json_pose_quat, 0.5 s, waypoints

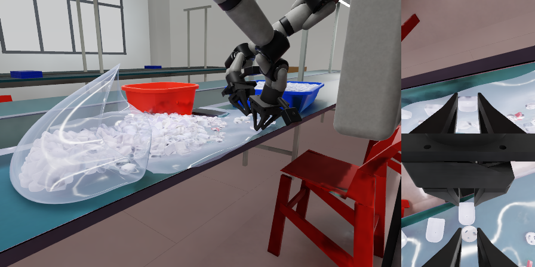R 321 -122 50, -59 21 -78, 34 94 0, 16. L 272 -108 14, 35 -13 -93, 34 94 -1, 21. Camera -100 601 213, 62 -73 -27, -76 -65 0
{"right": {"position": [0.321, -0.122, 0.050], "rotation": [0.325, -0.162, -0.930, -0.057], "gripper": 0.016}, "left": {"position": [0.272, -0.108, 0.014], "rotation": [0.186, 0.167, 0.968, -0.035], "gripper": 0.021}}

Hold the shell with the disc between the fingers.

{"right": {"position": [0.307, -0.117, 0.040], "rotation": [0.325, -0.162, -0.930, -0.059], "gripper": 0.010}, "left": {"position": [0.273, -0.107, 0.014], "rotation": [0.185, 0.167, 0.968, -0.033], "gripper": 0.014}}
